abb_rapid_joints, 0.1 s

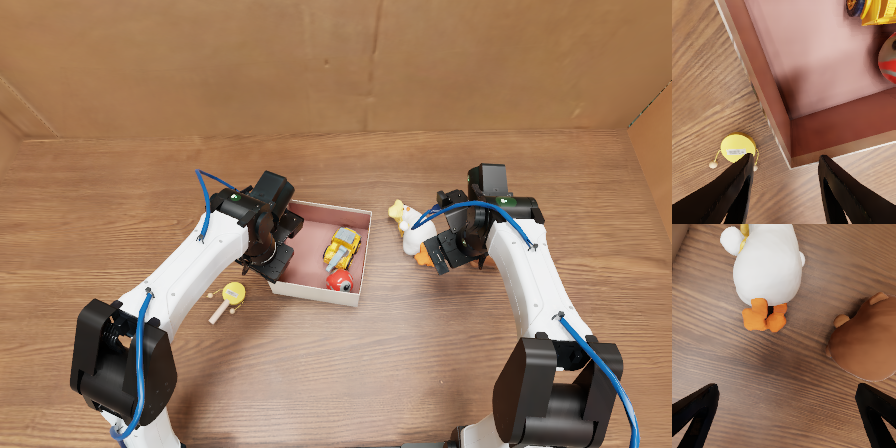R joints -5 100 79 -58 -1 -26, 368 -276 139, 20 0 -98, 36 -93 7, 92. L joints -25 112 91 -65 -1 6, 349 90 118, 5 -2 -100, -51 -86 -1, 43. Camera 51 -33 903, 44 -1 -90, -2 -100 0
T_ROB_R: MoveAbsJ [-4.5,99.8,79.0,-57.5,-1.2,-25.5], vmax, fine, tool0;
T_ROB_R: g_MoveTo 92.3;
T_ROB_L: MoveAbsJ [-25.1,112.3,91.0,-65.5,-0.6,6.1], vmax, fine, tool0;
T_ROB_L: g_MoveTo 43.5;

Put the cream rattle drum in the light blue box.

T_ROB_R: MoveAbsJ [-4.8,98.1,78.6,-58.3,-2.3,-26.7], vmax, fine, tool0;
T_ROB_L: MoveAbsJ [-17.3,104.3,83.1,-69.9,-1.0,17.4], vmax, fine, tool0;
T_ROB_L: g_MoveTo 35.6;
